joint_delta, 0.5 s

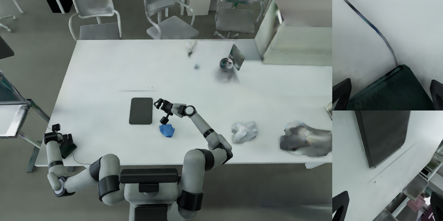R joints -28 38 -33 -101 -69 -34 -26, 545 -34 143, 50 62 -61, 0 70 71, 89. L joints 10 60 29 -90 42 69 -20, 357 591 22, 33 10 -94, 30 -95 1, 87. Camera -139 -42 1193, 53 -2 -85, -3 -100 1

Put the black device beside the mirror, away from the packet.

R500500500500500500500501 L672523651399528541479501
